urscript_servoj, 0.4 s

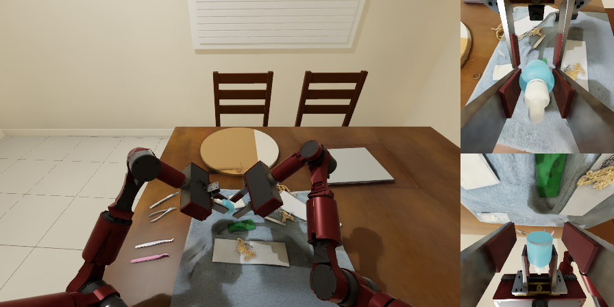R joints 144 -113 -64 -61 12 114 90, 541 -18 97, -9 70 -71, -99 -13 0, 56. L joints -118 -107 121 -102 -32 100 33, 535 25 116, 9 -68 -73, -99 -12 -1, 34. Torso joints 502. Base. Camera 91 0 662, 79 0 -61, -1 -100 -1
servoj([2.5127, -1.9691, -1.1142, -1.0647, 0.2035, 1.9841, 1.5701]) # right
rq_move(100) # right
servoj([-2.0517, -1.8669, 2.1076, -1.7809, -0.5544, 1.7376, 0.5727]) # left
rq_move(160) # left
set_torso([0.502])
set_base([0.000, 0.000, 0.0000])

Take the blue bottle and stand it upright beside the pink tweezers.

servoj([2.5135, -1.9676, -1.1137, -1.0657, 0.2041, 1.9858, 1.5702]) # right
rq_move(101) # right
servoj([-2.0529, -1.8564, 2.1144, -1.7929, -0.5591, 1.7536, 0.5543]) # left
rq_move(255) # left
set_base([0.000, 0.000, -0.0001])
